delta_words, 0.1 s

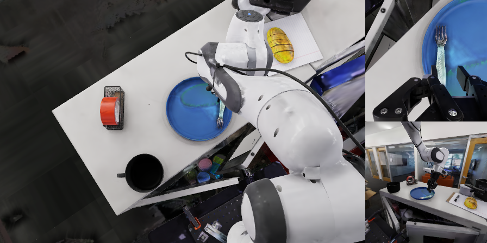R 146 921 291, -5 94 -34, -99 0 16, 35. Camera 994, 0 97 22, 100 0 0

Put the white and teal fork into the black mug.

R left 1 down 25 near 10 tipaway 0 close 9
